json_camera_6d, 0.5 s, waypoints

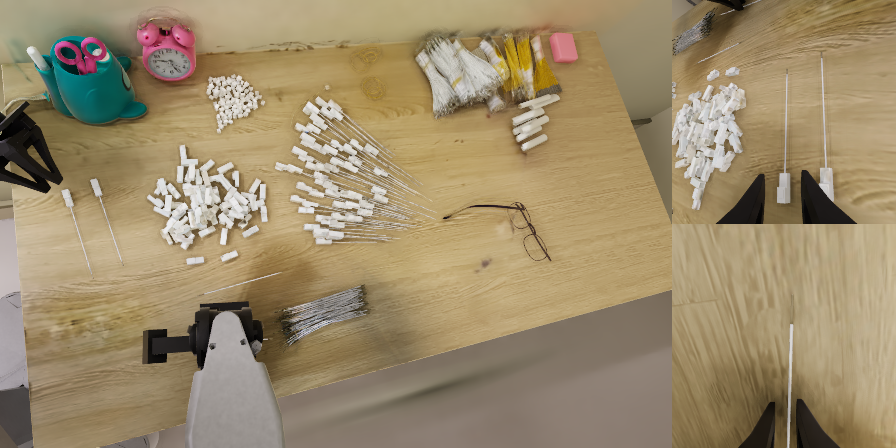R -168 180 723, -23 27 93, -8 -96 26, 13. L -401 -60 666, 52 65 56, -86 42 30, 21. Camera 776, 24 -26 -94
{"right": {"position": [-0.168, 0.180, 0.723], "rotation": [-0.969, 0.014, -0.246, -0.079, -0.963, 0.258], "gripper": 0.013}, "left": {"position": [-0.401, -0.060, 0.666], "rotation": [0.042, 0.628, -0.777, -0.856, 0.424, 0.297], "gripper": 0.021}}

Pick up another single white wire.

{"right": {"position": [-0.170, 0.181, 0.728], "rotation": [-0.969, 0.015, -0.245, -0.078, -0.965, 0.250], "gripper": 0.002}, "left": {"position": [-0.401, -0.060, 0.666], "rotation": [0.042, 0.628, -0.777, -0.856, 0.424, 0.297], "gripper": 0.022}}
